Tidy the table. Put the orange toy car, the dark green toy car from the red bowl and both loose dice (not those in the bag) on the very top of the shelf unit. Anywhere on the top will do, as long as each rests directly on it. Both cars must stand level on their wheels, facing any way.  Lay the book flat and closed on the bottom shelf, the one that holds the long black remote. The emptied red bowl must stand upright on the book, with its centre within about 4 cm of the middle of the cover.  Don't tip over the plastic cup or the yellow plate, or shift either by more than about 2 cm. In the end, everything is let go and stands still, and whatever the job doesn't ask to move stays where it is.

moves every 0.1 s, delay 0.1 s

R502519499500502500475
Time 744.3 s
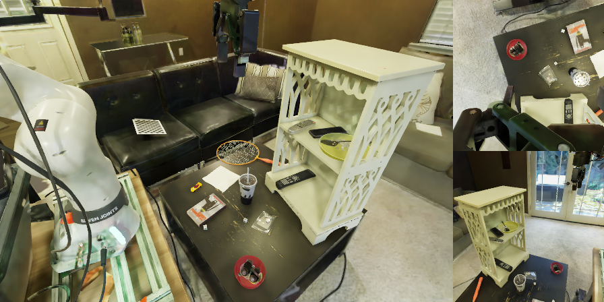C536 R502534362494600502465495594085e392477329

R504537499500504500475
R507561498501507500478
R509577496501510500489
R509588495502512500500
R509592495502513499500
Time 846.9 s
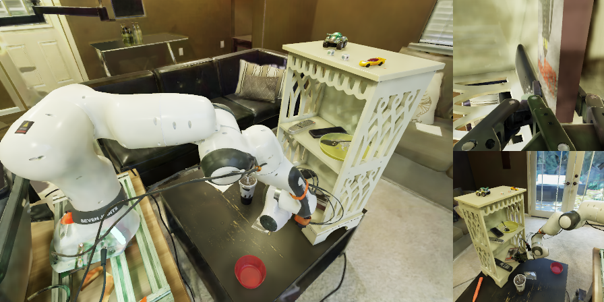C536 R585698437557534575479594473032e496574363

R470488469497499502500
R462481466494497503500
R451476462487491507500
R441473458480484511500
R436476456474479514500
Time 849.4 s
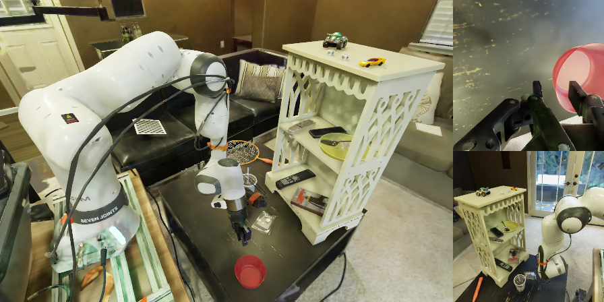C536 R512704373516595473546468417032e477544403

R491497486499496501500
R494495494
R494494500
R493494501
R493494501
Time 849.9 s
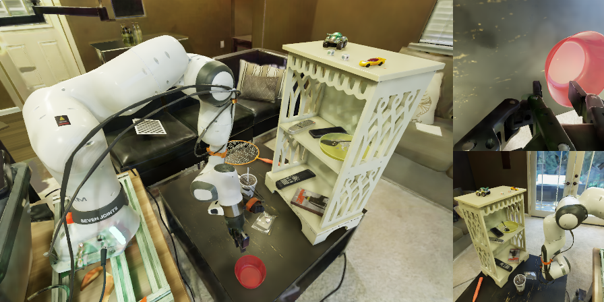C536 R512705370517595472547468418032e482546398

R494494499
R496495498
R499496498
R500497498
R501498499
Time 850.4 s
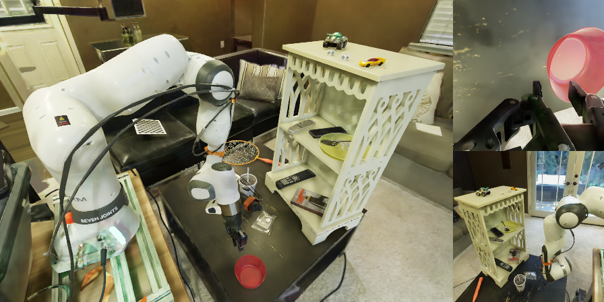C536 R510704370517595472549467419032e482545398

hold
hold
R499502501
R499502501
R499502500
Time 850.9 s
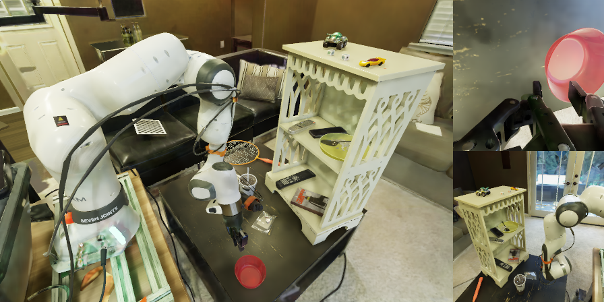C536 R510703369517595472549468419032e482544397

hold
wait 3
R503512497500500500508
R506522495500500500508
R509534492500501500505
R512544489
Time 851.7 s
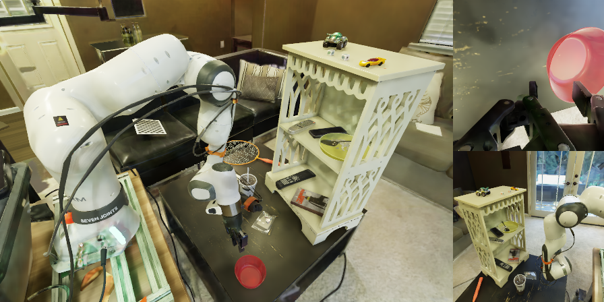C536 R510705369516595473550468419040e483546397

R513545488
R513544488
R512537490
R512532493
R510522497
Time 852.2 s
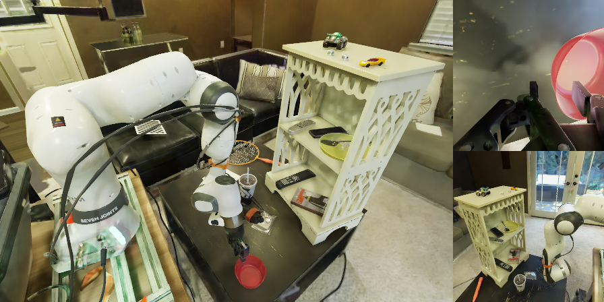C536 R511717365516595472550468419039e485557395

R509515499
R507510500
R507507500
R506507499
R504506499
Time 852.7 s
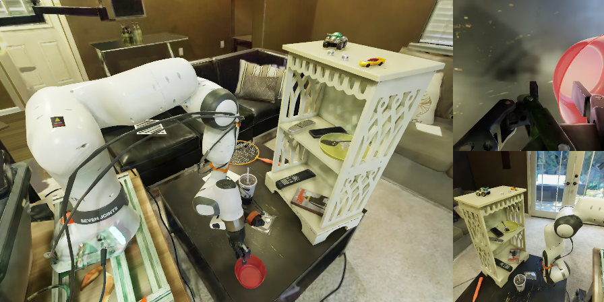C536 R513720365516595472550468419039e485561394

R502505499
R500503500
hold
hold
hold
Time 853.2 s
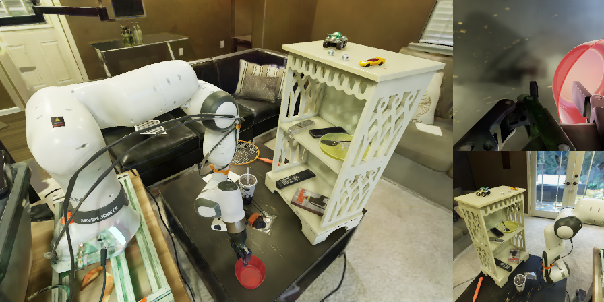C536 R514722365516595473548468418039e485562394

hold
hold
hold
hold
hold
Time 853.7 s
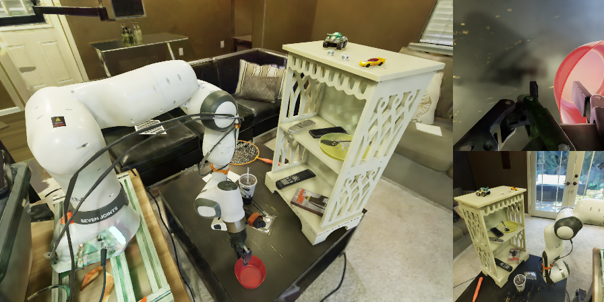C536 R514722365516595473549468419039e484562394

hold
hold
R499499499500500500460
R499499499500500500460
R499499499500500500464
R499499499500500500474
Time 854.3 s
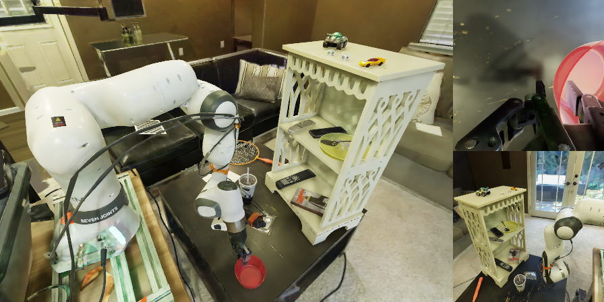C536 R514722365516595472549468419021e484562394

R499498499500500500484
R499498499500500500494
hold
hold
R502483502
R504467504
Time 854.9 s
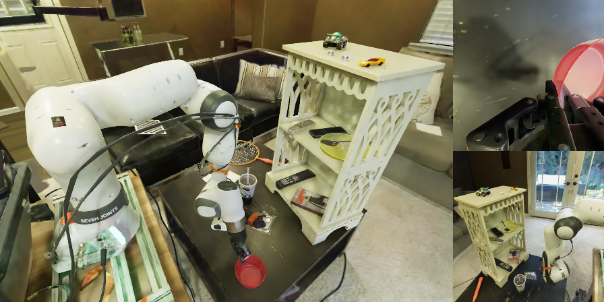C536 R514721365516595472549468419004e484561395

R517448517500490499496
R530433530500480499496
R543435544499469499496
R550442552499463499496
R549455553498460499496
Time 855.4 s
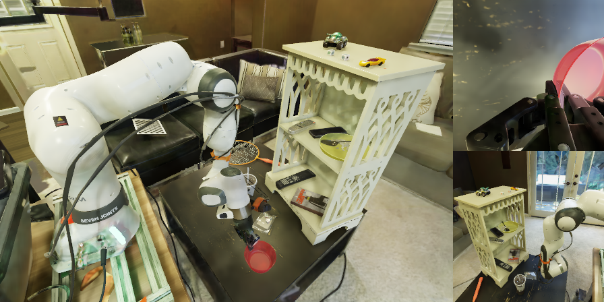C536 R524706373523594477562467429004e483549396

R546467550498459500496
R544475544497459500496
R544479541497459500496
R548480543497458499496
R553480546498458499496
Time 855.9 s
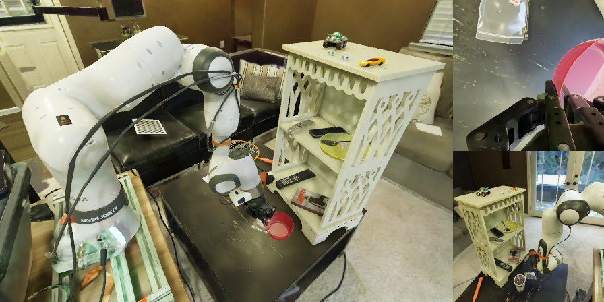C536 R540694392534594490588465468004e482539397

R560480549498459499496
R566481550499461499496
R570485548499465499496
R572490546499469499496
R571497540500478499496
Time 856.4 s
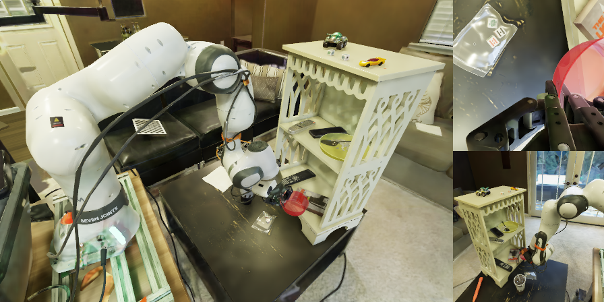C536 R560687409536593506592464513004e486537390

R570504537500486499496
R562514532500491499496
R554522530500494498496
R540529524500496498496
R530533518500496498496
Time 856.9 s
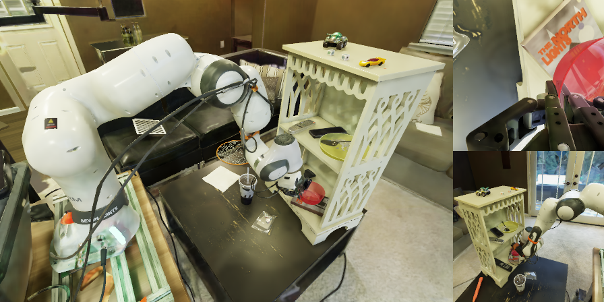C536 R581686419534593510590464525004e490544386

R521527512500497498496
R516519509500497498496
R513510507500497498496
R512505506
R511502506
